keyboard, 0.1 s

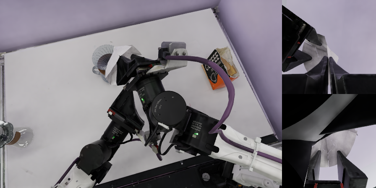R -34 392 229, -35 -4 94, -81 -49 -32, 35. L -31 459 172, 56 -30 77, 3 94 34, 0. Camera 781, 0 95 32, 100 0 0

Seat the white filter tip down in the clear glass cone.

R> w1 z8 L> x1
